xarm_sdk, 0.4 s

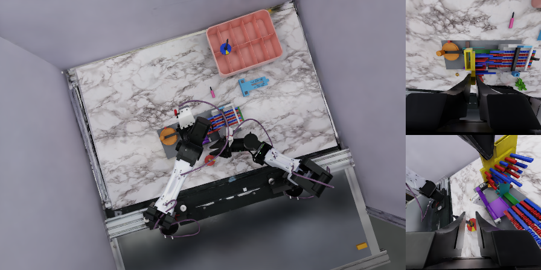R 222 13 134, 24 96 -14, 87 -27 -40, 23. L 313 77 203, 49 3 -87, 9 -100 1, 10. Camera 228 49 1462, 5 -1 -100, -29 -96 0
right.set_servo_cartesian([222.4, 12.5, 133.7, -109.1, -64.8, 3.6])
right.set_gripper_position(222)
left.set_servo_cartesian([312.9, 76.6, 202.5, 179.2, -29.6, 5.5])
left.set_gripper_position(92)

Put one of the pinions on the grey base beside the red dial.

right.set_servo_cartesian([222.1, 12.3, 132.7, -109.5, -64.5, 4.0])
right.set_gripper_position(218)
left.set_servo_cartesian([314.5, 72.9, 184.4, 178.9, -29.4, 5.8])
left.set_gripper_position(0)
